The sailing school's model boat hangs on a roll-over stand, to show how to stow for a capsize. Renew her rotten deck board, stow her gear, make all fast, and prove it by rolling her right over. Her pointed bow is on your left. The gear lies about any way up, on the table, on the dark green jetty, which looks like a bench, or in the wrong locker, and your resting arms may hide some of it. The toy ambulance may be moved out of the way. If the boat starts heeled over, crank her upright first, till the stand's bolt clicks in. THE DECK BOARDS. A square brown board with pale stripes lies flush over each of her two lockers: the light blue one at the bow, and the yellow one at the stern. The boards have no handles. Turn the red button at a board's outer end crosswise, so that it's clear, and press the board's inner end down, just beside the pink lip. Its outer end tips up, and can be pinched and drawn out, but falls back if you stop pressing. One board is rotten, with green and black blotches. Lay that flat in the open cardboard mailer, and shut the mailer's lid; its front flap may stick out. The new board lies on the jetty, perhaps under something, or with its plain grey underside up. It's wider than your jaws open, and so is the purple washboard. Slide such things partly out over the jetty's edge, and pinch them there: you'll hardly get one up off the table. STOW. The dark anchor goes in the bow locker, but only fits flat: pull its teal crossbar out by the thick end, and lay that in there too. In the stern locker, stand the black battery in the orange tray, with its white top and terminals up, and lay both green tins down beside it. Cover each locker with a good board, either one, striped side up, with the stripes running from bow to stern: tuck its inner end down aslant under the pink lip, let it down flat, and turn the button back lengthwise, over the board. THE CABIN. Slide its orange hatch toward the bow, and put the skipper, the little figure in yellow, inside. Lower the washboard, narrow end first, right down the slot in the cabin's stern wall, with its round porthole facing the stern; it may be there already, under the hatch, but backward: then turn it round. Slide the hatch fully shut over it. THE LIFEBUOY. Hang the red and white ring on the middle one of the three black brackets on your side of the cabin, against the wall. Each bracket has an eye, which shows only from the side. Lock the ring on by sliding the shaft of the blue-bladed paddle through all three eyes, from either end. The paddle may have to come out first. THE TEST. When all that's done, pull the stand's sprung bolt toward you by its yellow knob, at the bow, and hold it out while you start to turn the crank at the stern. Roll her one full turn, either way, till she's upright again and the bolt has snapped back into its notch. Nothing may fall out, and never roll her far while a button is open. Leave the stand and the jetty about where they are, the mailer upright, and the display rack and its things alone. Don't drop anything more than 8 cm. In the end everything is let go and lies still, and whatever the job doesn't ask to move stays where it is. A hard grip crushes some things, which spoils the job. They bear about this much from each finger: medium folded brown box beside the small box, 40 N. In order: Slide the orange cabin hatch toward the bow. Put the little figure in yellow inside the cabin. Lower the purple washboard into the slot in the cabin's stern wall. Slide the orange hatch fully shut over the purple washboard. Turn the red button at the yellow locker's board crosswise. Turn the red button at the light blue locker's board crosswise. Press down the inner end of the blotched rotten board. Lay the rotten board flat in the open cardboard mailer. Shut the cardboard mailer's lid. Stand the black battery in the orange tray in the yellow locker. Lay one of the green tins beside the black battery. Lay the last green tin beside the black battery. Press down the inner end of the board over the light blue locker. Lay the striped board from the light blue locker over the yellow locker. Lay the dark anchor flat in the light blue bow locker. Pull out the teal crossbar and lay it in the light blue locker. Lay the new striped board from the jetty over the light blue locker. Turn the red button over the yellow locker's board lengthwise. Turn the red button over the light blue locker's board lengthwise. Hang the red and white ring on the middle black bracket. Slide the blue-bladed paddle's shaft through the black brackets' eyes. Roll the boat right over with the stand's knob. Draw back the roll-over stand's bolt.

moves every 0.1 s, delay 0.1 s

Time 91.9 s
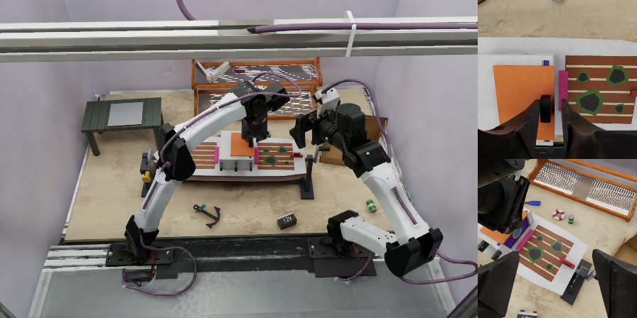C549 R545707471450523583586501551088 L510736485497583556600504500025

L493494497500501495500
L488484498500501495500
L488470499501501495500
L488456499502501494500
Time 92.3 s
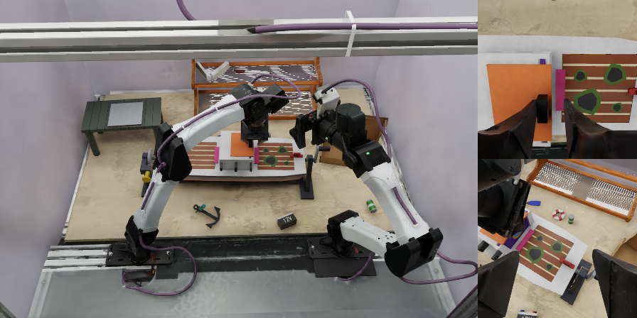C549 R545707471450523583586501551088 L511737485499583556600501499030

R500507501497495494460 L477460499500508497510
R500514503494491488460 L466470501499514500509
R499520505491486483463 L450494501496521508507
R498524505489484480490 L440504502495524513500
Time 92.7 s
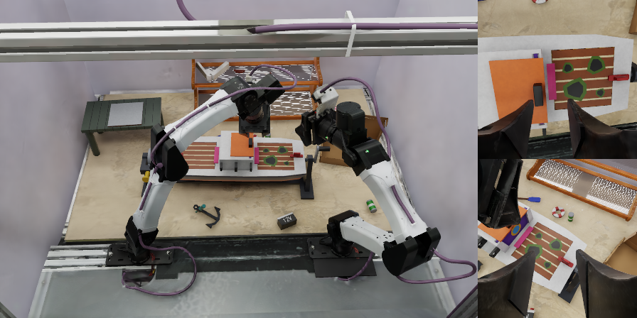C549 R545709471449528581584498554048 L511729483510583555599494492039

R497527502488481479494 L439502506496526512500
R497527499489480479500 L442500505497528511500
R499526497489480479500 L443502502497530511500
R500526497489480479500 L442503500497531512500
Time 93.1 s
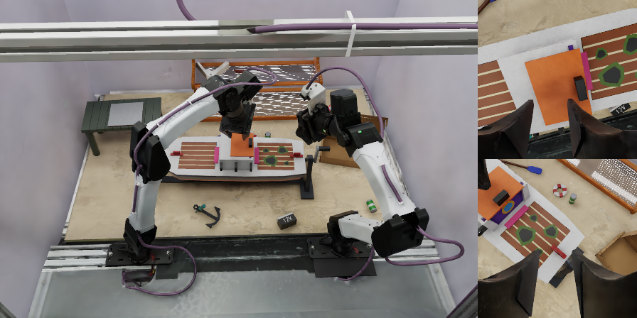C549 R544716475445547569575490566041 L497731484515587548596500471039

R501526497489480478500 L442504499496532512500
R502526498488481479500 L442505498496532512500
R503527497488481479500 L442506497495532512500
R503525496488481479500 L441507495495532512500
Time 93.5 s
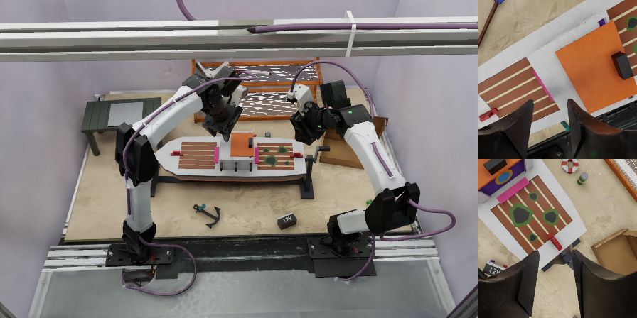C549 R544724477447566553560485579041 L485733485520590540585504448039

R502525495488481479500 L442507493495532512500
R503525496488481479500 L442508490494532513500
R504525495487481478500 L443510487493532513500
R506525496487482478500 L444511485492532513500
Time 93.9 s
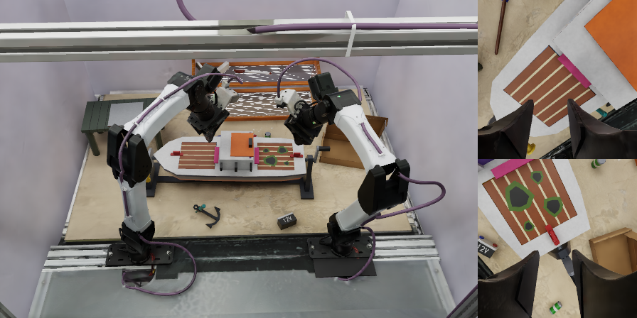C549 R544730479452579539546485588041 L474735487522592533571508430039

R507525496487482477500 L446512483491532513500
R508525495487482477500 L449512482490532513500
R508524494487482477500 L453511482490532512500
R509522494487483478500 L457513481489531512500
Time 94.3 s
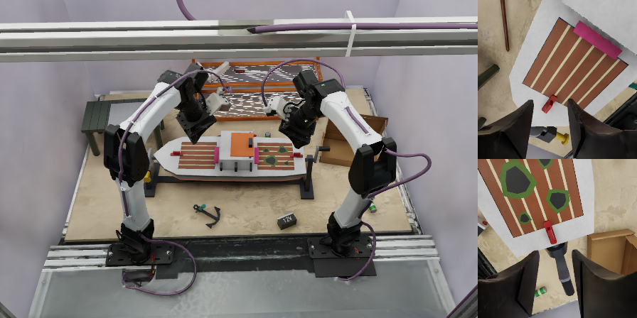C549 R544738481466592520526489596041 L463738488521595523547511413039

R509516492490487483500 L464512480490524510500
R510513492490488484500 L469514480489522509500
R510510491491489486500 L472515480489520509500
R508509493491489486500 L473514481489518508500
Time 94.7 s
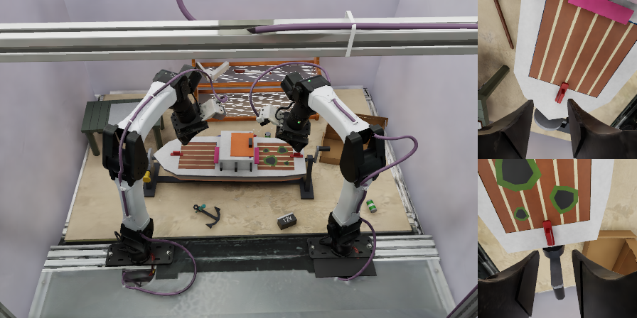C549 R544743482478597509513493599041 L457739487520596517527512404039

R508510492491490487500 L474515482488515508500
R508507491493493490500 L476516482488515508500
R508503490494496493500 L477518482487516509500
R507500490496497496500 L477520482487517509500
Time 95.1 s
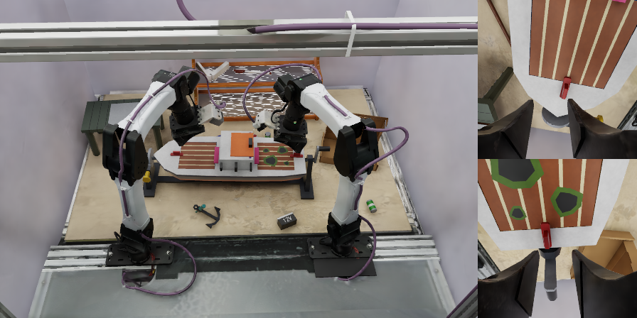C549 R545746482487599504505497600041 L455740487518597514513512402039

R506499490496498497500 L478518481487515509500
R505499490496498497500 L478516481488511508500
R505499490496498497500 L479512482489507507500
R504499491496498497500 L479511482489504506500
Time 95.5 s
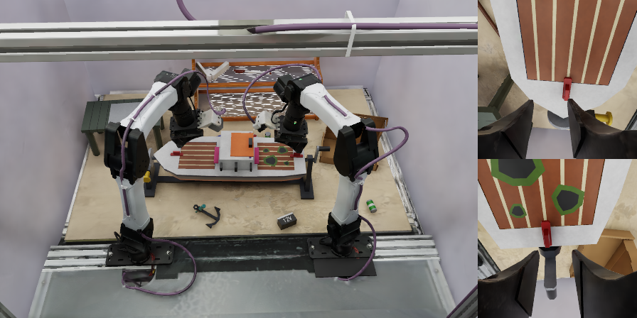C549 R545746482488599503504498600041 L455743487516598510501510400039

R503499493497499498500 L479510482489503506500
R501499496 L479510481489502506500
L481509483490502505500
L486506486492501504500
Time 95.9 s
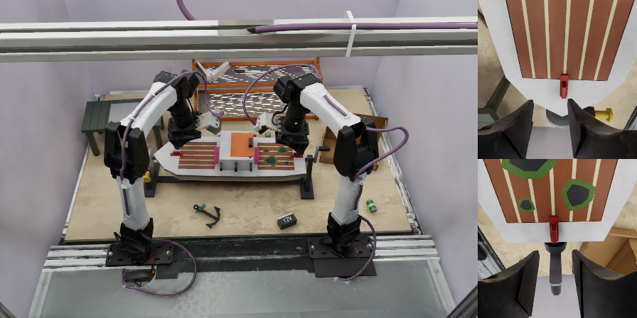C549 R546746480490599500503500600041 L452744485514599506499506400039

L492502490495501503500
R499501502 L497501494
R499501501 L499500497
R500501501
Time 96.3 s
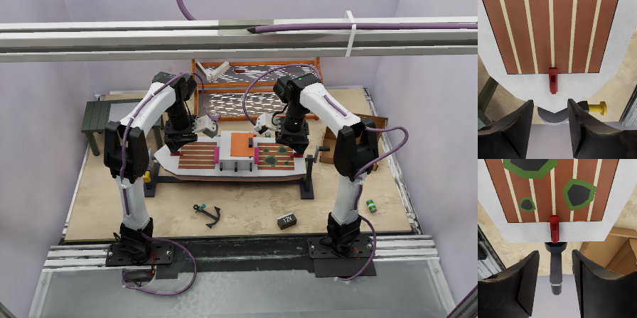C549 R546746480490600500503500600041 L449745483512599500497500400039

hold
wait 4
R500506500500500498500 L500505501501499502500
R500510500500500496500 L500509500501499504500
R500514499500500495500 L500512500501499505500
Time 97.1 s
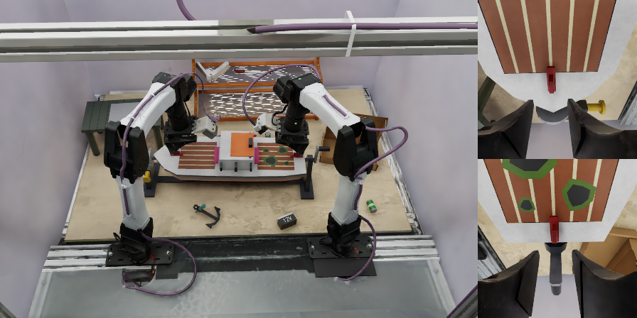C549 R546746480491600500502500600041 L449746482510600499498499400039

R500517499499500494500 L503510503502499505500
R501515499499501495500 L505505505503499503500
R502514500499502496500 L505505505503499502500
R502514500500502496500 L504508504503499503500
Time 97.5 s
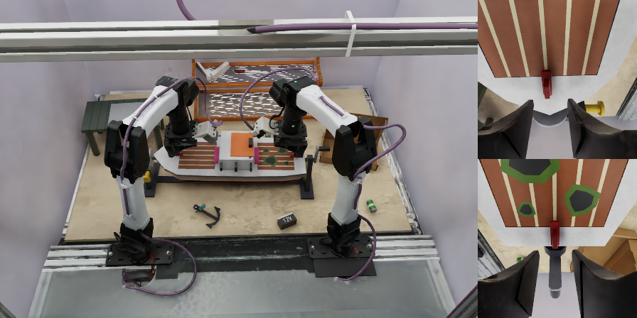C549 R546748480495600500500500600041 L448749481505600499498499400039

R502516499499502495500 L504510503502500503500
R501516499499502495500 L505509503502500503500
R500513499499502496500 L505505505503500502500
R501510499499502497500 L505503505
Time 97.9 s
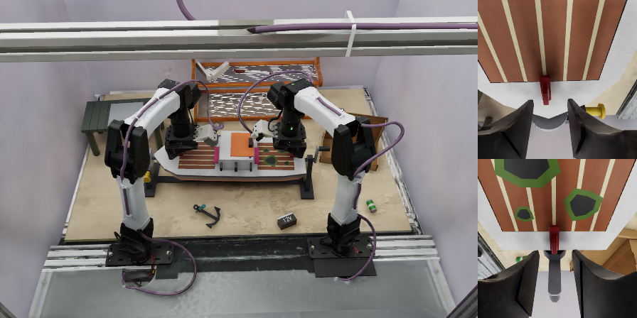C549 R546751480498600500500500600041 L447751481502600499498499400039

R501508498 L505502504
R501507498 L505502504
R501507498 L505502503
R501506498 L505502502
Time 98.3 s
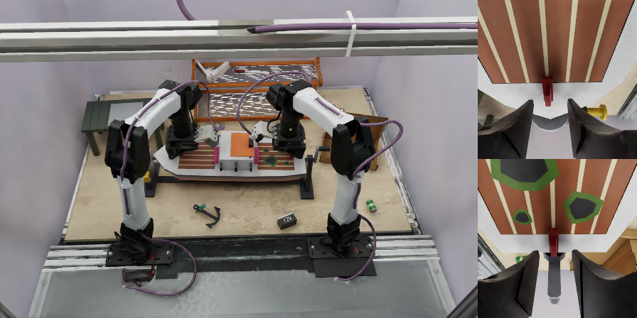C549 R546751480499600500500500600041 L447751482501600500499500400039

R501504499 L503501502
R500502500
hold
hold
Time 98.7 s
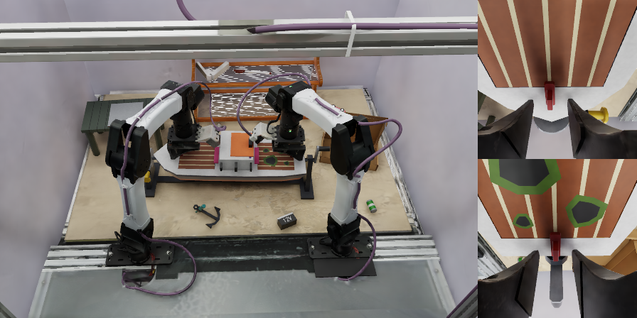C549 R546753479500600499502501600041 L449752482501600501499501400039

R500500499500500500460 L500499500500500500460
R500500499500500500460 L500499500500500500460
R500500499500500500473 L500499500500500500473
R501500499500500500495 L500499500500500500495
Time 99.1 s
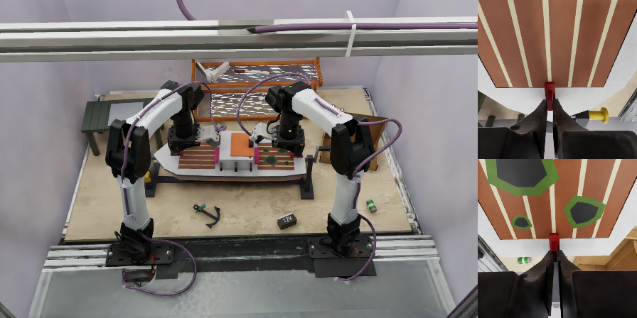C549 R546753480500600500502500600006 L449752482501600501499501400006

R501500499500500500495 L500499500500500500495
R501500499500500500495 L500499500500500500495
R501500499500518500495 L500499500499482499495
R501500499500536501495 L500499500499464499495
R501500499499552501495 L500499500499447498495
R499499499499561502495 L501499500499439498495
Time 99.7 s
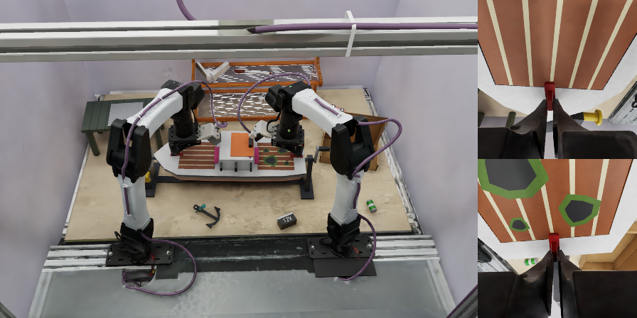C549 R546753480501600501516499599006 L449752482500600501514501401006

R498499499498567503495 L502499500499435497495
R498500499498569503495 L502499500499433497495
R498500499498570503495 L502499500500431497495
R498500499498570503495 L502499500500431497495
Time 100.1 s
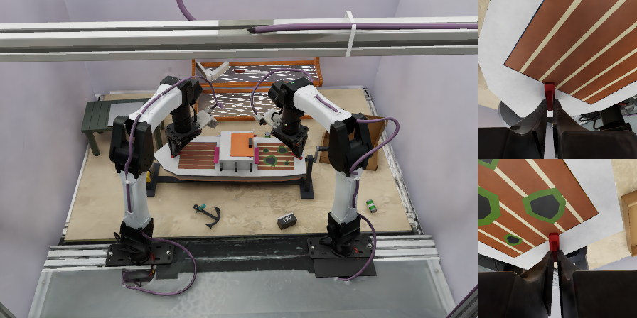C549 R546753480500600502567498574006 L449752482499600501566501425006

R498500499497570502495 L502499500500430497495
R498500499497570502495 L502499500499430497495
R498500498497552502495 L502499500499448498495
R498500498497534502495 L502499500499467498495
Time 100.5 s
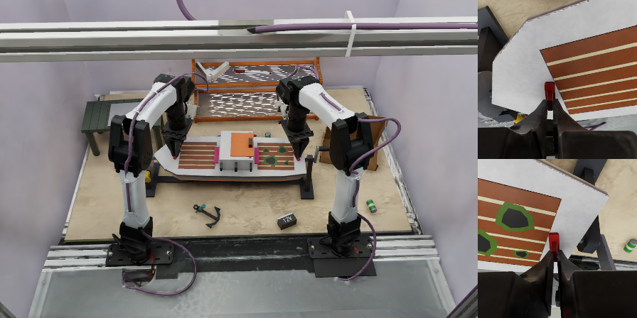C549 R546753480500600503598500521006 L449752482500600501597500477006

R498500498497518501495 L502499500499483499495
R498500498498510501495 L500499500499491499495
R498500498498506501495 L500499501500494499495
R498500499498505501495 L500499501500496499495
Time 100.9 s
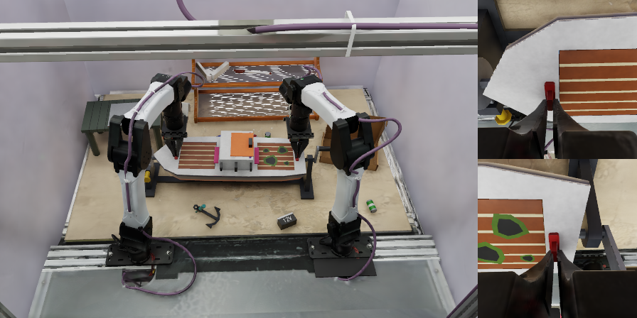C549 R546753480500600502600500501006 L449752482500600501600500497006

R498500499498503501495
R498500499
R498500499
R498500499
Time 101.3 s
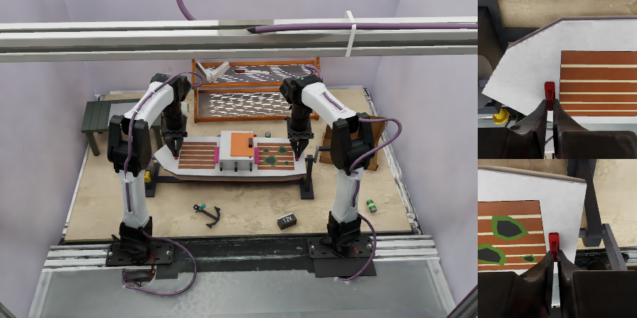C549 R546753480500600502600500497006 L449752482500600501600500500006

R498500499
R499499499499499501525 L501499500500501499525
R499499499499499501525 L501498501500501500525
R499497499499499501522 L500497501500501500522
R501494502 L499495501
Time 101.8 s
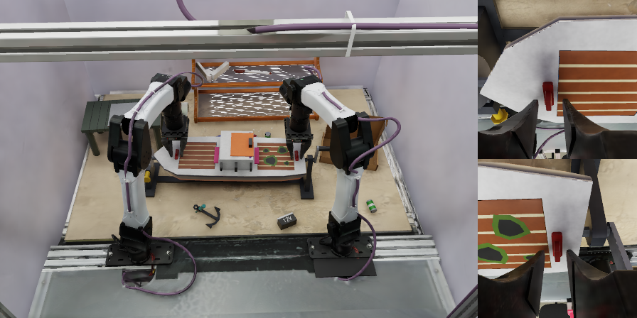C549 R545754479498600499600502496029 L449752482501600500600499500029

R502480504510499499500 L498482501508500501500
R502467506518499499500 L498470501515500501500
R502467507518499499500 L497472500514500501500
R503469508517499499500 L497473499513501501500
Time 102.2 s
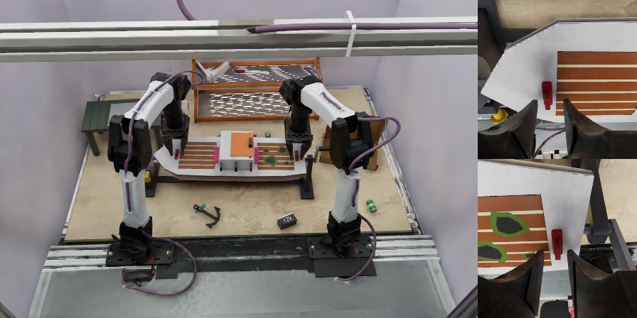C549 R545753478499600499600501496030 L449750483501600503600499501030

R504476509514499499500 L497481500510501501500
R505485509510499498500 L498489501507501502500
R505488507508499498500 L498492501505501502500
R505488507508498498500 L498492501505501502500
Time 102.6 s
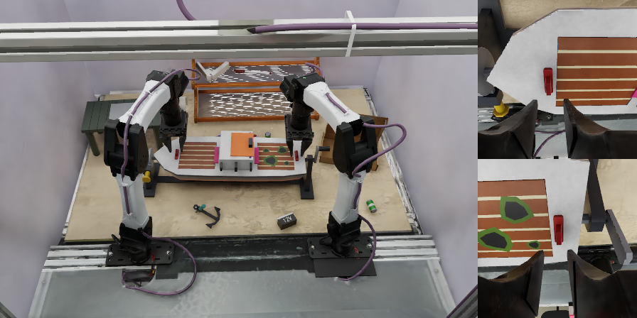C549 R545749478498600505600502496030 L449746483502600508600498501030

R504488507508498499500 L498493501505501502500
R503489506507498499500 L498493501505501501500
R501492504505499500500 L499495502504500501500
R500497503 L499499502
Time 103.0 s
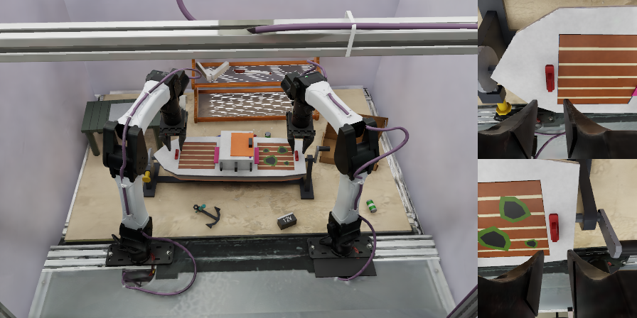C549 R546746479500599511600501496030 L449744483501599512600499500030

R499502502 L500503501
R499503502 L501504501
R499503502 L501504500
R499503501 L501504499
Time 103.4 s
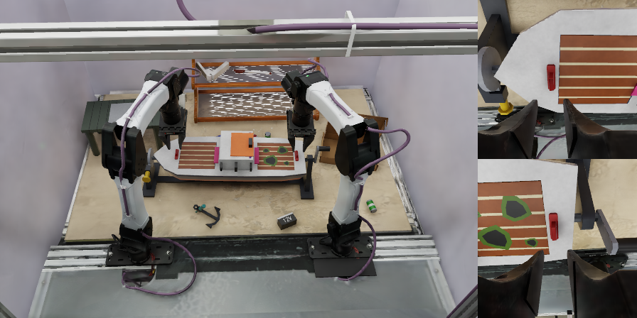C549 R547745480500599513600501496030 L448743483500599514600500500030

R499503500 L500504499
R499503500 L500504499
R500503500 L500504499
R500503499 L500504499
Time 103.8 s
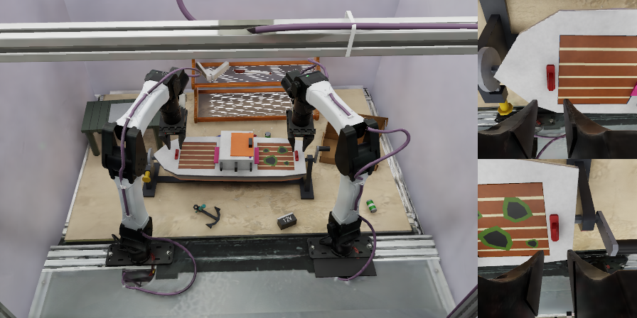C549 R546745480499599513600501497030 L448743483501599515600500500030

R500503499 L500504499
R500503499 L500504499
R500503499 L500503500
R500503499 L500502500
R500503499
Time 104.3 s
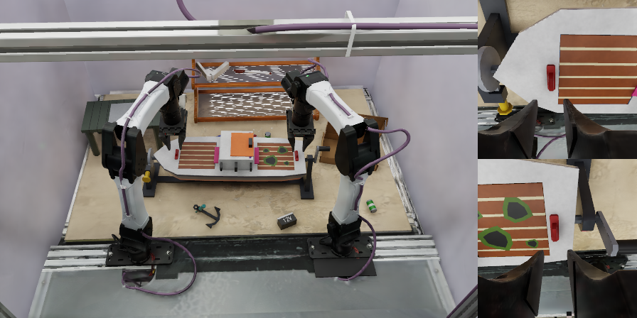C549 R546745480499599513600501497030 L448744483500599514600500500030

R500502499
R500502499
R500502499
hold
